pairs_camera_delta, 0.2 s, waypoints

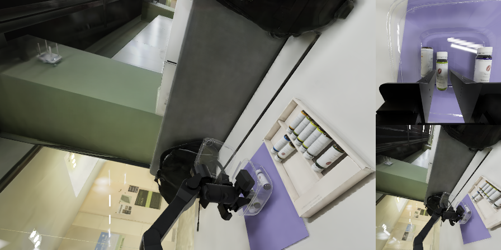R 224 255 621, 91 22 35, 36 -85 -39, 28. Camera 390, -96 -25 -13

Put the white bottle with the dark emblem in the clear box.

position x=-22 y=-6 z=-3 rotation rx=+0.1 ry=-0.1 rz=+0.0 grip=+2
